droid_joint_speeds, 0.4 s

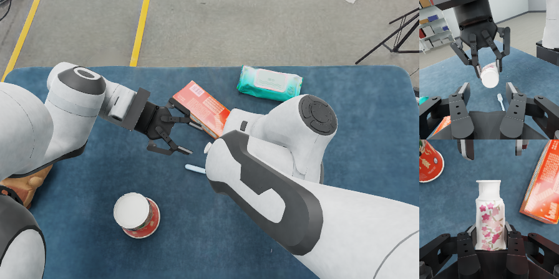R joints 19 -2 0 -145 34 152 -126, 460 -62 161, 11 32 -94, 95 -32 0, 33. L joints -3 24 5 -116 -64 93 114, 496 38 195, -29 -89 -34, -89 38 -24, 52. Camera 216 -6 859, 39 0 -92, 2 -100 1

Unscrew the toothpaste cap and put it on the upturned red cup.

[0.01, 0.00, -0.01, 0.00, 0.00, 0.00, 0.00, 1.00, -0.03, 0.00, 0.03, 0.00, -0.01, -0.01, 0.00, 0.38]
